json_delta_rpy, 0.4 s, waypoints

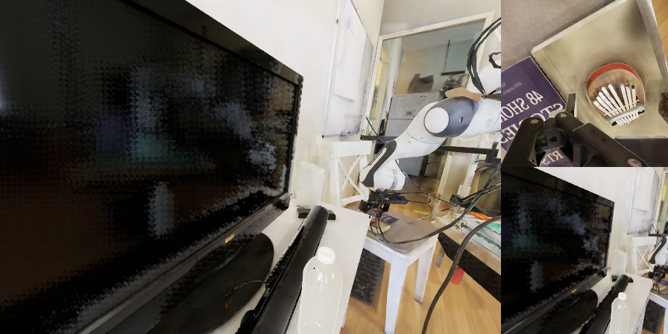R 711 91 -95, 12 2 -99, -24 97 -1, 82. Camera -347 527 403, 94 22 -24, 24 -97 3

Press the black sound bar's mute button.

{"arm": {"position": {"x": -30.6, "y": 0.5, "z": 41.6}, "rotation": {"roll": 0.3, "pitch": -1.5, "yaw": 0.8}}}
